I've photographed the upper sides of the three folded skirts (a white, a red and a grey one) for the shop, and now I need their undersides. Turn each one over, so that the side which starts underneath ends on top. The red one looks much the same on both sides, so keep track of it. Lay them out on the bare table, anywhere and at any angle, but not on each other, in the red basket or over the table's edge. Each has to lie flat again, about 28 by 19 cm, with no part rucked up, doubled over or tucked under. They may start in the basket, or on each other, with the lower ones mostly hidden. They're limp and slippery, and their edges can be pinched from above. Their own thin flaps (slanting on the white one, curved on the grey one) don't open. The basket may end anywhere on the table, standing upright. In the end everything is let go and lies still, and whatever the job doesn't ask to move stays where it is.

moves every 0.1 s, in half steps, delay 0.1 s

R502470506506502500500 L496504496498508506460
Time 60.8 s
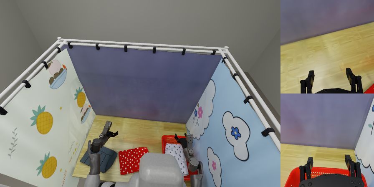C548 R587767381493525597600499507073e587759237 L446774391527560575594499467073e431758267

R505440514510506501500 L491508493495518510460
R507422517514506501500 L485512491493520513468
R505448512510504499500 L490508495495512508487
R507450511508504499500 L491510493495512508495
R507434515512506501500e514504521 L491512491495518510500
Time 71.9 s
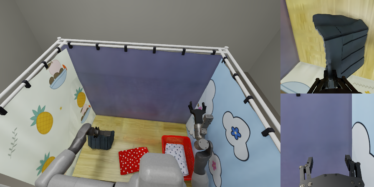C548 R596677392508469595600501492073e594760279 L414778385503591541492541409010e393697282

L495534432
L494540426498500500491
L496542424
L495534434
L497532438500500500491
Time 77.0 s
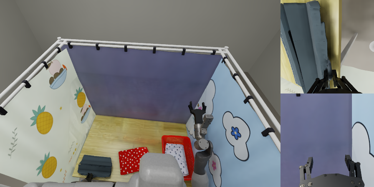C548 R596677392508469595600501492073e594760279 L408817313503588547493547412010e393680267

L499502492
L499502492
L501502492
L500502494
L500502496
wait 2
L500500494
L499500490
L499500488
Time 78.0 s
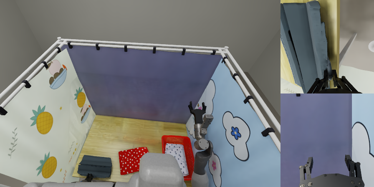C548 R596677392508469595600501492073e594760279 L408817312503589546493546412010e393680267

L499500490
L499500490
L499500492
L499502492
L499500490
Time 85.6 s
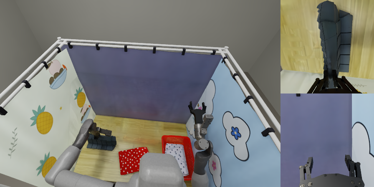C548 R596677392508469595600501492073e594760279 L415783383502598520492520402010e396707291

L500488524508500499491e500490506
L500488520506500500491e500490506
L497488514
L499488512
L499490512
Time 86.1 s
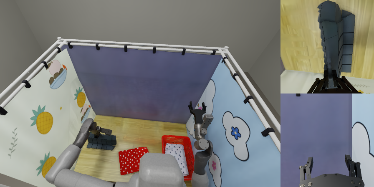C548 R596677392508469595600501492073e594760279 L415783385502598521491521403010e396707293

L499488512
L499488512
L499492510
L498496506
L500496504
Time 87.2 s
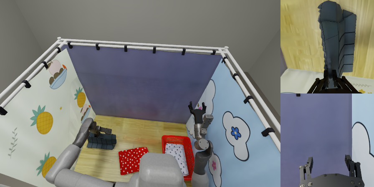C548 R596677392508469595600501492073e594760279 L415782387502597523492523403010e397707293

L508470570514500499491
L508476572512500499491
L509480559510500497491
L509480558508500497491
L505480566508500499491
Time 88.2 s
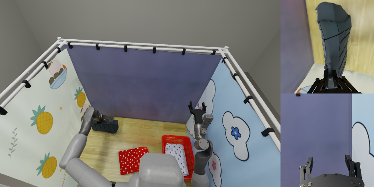C548 R596677392508469595600501492073e594760279 L417772415503593538492538408010e405709308

L496506448
L495512432502500500491
L494514426
L494516424502500502491
L496514426
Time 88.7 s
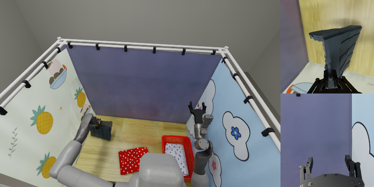C548 R596677392508469595600501492073e594760279 L416773401503592540493540409010e398706296

L494516422502502500491
L498512448
L496516446
L499516436502500500491
L492522422
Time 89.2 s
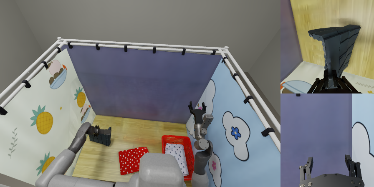C548 R596677392508469595600501492073e594760279 L415775387504590543493543410010e393698282

L494520444
L496522448498500500491
L499524438502500500491
L496532422
L498524446
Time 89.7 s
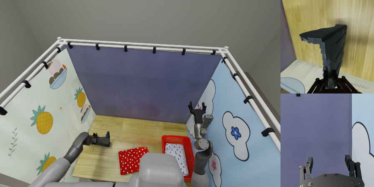C548 R596677392508469595600501492073e594760279 L413779372503589545493545411010e392687271

L498528448498500500491
L497536438502500498491
L496544422
L498532446
L502536452498502500491
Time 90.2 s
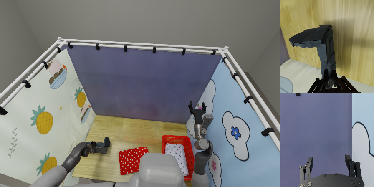C548 R596677392508469595600501492073e594760279 L412785359504588547493547412010e393680264

L500540448
L496552430498500500491
L495554436
L497558438
L497556442
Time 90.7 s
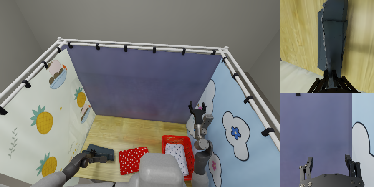C548 R596677392508469595600501492073e594760279 L411795347504587549493549413010e394677263

L498560444
L496564446
L498556454
L497546458
L497538464
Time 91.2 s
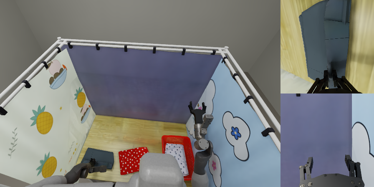C548 R596677392508469595600501492073e594760279 L411808336504588548493548413010e393680266

L497534466
L498528472
L498520472
L498516470
L498516470
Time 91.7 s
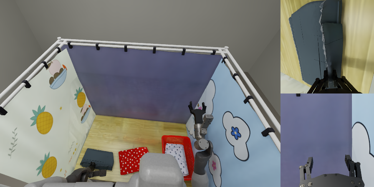C548 R596677392508469595600501492073e594760279 L410813332504587549493550413010e393683269

L497516468
L497518468
L497518464494500500491e501500512
L497520462492500501491
L497520464490498499491
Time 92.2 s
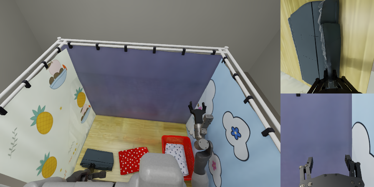C548 R596677392508469595600501492073e594760279 L410814330504586551492551415010e393682269

L497520468492498499491
L498518472492498501491
L500512480494500500491
L500512480494500500491
L500512480494500500491
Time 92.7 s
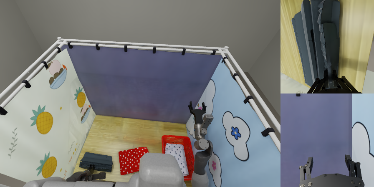C548 R596677392508469595600501492073e594760279 L410815328504586550492550414010e393682270

L500512480494500498491
L501512482494498498491
L501512482494498500491
L501512482494500500491
L503512482494500500491
L503512482494500500491
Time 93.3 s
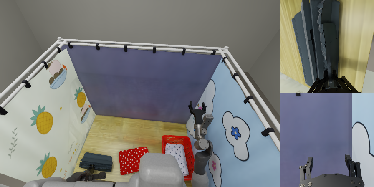C548 R596677392508469595600501492073e594760279 L409815328504587550493550414010e393682270

L503512482494500498491
L503512482494500498491
L503512482
L503512482
L503512482
L503488490498500500491
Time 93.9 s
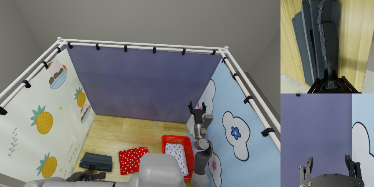C548 R596677392508469595600501492073e594760279 L409815328504587550492550414010e393682270

L504464496502500500491
L501456492516500499491
L501458484526500496491
L498480454522500496491
L496490444524500498491
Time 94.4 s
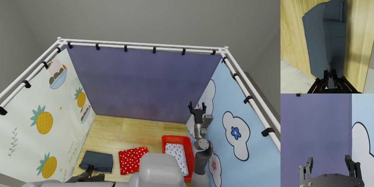C548 R596677392508469595600501492073e594760279 L410806326505579561493562422010e394677267

L495510436522500498491
L495524436516500499491
L498522454506500500491
L499522464504500500491
L498520472506500500491
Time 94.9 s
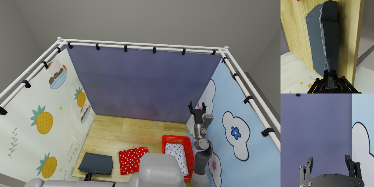C548 R596677392508469595600501492073e594760279 L409807315506567574494575434010e393684271

L500524470504500500491
L498518476
L498516478
L499512482
L499512484
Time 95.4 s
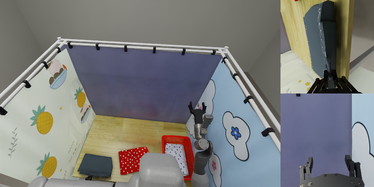C548 R596677392508469595600501492073e594760279 L408810311506564577495577437010e392691274

L499512484
L499514484
L499512486
L499506490
L500504494
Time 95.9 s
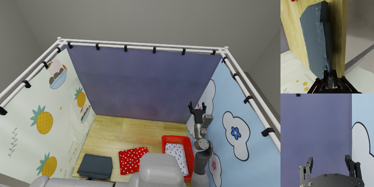C548 R596677392508469595600501492073e594760279 L408812309506564577495577436010e392694275

L500502494
L500502494
L500502494
hold
hold
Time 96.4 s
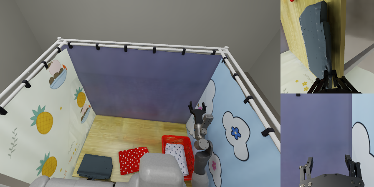C548 R596677392508469595600501492073e594760279 L408813308506564576494577436010e392694275

hold
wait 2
L500510498
L500518496
L500520496
L500518498
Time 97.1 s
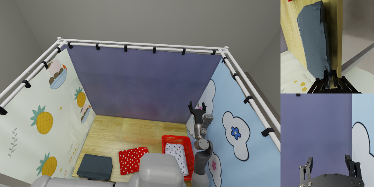C548 R596677392508469595600501492073e594760279 L408815307506564576495577436010e392696275

L501512508
L501508518
L501502532
L501500540
L503496542
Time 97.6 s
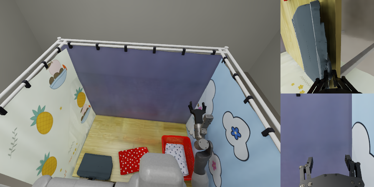C548 R596677392508469595600501492073e594760279 L408818310506565576494576435010e392698276

L505496538
L505496532
L504496520
L503496518
L501496518
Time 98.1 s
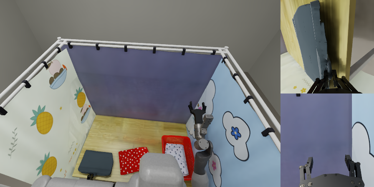C548 R596677392508469595600501492073e594760279 L409818317506565576495576435010e392697276

L502496520
L503496518
L503498518
L503498518
L501496512
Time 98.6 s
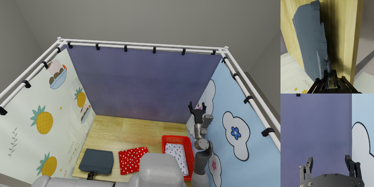C548 R596677392508469595600501492073e594760279 L409818320506565576495576435010e392697276

L501496508
L500498504
L502498504
L502498504
L502498504
L502498504
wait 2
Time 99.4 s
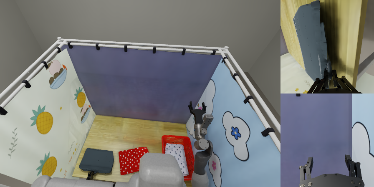C548 R596677392508469595600501492073e594760279 L409817321506564576495577436010e392696276

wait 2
L500494494496500500519
L499488488488500501519
L498466496476500502515
L498446506468498503500
L498442524468498503500
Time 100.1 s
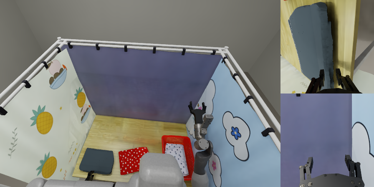C548 R596677392508469595600501492073e594760279 L409814319506575566493566425027e392687271

L503450532466500503500
L503456540466500503500
L503462544468500503500
L512464549468500503500
L518464551468500501500
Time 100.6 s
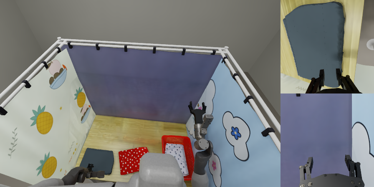C548 R596677392508469595600501492073e594760279 L409804324503593536493536407027e395673263

L538468555474498496500
L549474556479496494500
L552480550483496491500
L554488544491496491500
L561492539497494490500
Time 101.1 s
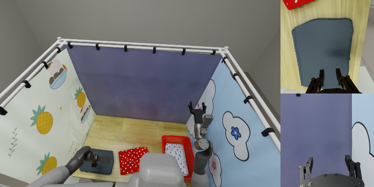C548 R596677392508469595600501492073e594760279 L420798335506599513496514401027e393681268

L569494535497494488500
L548496524499496492500
L546498522499496492500
L558498525497494488500
L571496533497494486500
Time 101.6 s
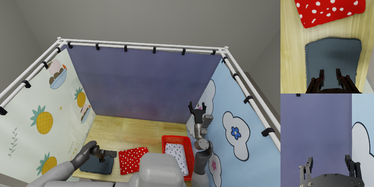C548 R596677392508469595600501492073e594760279 L434797342514598512502511401027e392689274

L544498523499496492500
L546498522499496492500
L556498526497492490500
L571496531497494488500
L546496520497496492500
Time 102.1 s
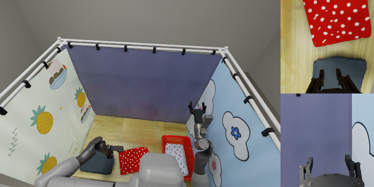C548 R596677392508469595600501492073e594760279 L448796349521597511508509401027e393698281

L548496522499496490500
L556498528497494490500
L569498531497494488500
L548498520499496490500e512540521
L546496522499494492500e514540519
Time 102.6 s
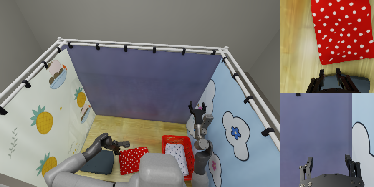C548 R596677392508469595600501492073e594760279 L462795355529595510512507401027e396707289

L556500524495492490500
L566498525495494488500
L546498520497496492500
L539498517499496492500
L535498515497496492500
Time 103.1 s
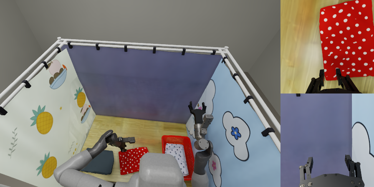C548 R596677392508469595600501492073e594760279 L474794361535593510517504402027e400716295

L533500513498498494500
L527500512498498496500
L523500510498498496500
L519500507500498496500
L514500505
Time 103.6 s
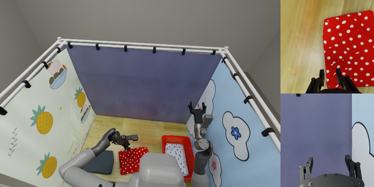C548 R596677392508469595600501492073e594760279 L481793364539592510519502402027e403720299

L514502503498498496500
L514502503
L512500505
L512500505500498498500
L506502502
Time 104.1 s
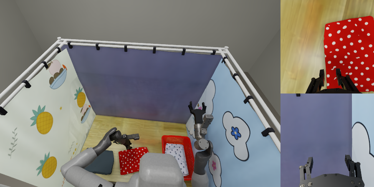C548 R596677392508469595600501492073e594760279 L485793365541591510520501402027e404722301

hold
hold
hold
hold
hold
hold
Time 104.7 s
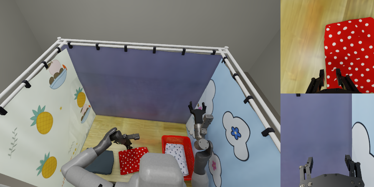C548 R596677392508469595600501492073e594760279 L485793365541591510521501402027e405722301

hold
L502530504
L503560508
L502560504496498500500
L500558504
L500558506
L500556502
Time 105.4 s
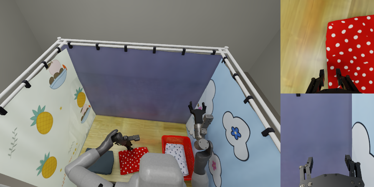C548 R596677392508469595600501492073e594760279 L486806367542590510522500402027e408727302

L500536500
L502528502
L504526504
L506526502
L504522500
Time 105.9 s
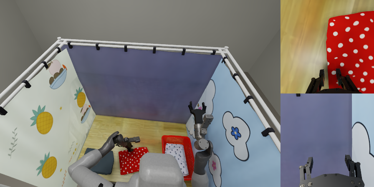C548 R596677392508469595600501492073e594760279 L487814368542590509522500402027e411731303

L502516500
L502512500
L504512502
L504514500
L504514500
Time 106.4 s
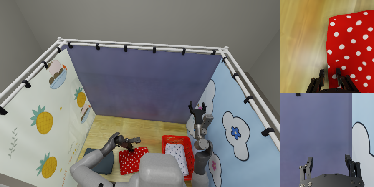C548 R596677392508469595600501492073e594760279 L488818368542590509522500403027e412732304

L504510500
L502506500
L500504498
hold
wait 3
L500502498498500500472
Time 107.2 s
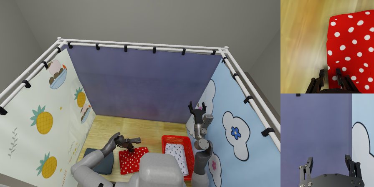C548 R596677392508469595600501492073e594760279 L488819369542590509522500402027e413733304

L500502498498500500472
L498500502500500500484
L500498502500500500491
L500498502500500500491
L500498502500500500491
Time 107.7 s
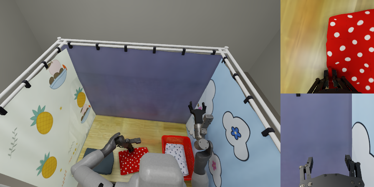C548 R596677392508469595600501492073e594760279 L488820368542591509522499402009e413733304

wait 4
L507466511506506502491
L514434521510512503491
L519416533514514501491
L517414537514514501491
L515416541514514501491
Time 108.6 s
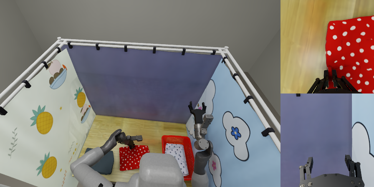C548 R596677392508469595600501492073e594760279 L491807373541591511514506401009e413729307

L517416543516514501491
L518418549516514501491
L518420553514514499491
L519428559514514499491
L517436563514512501491
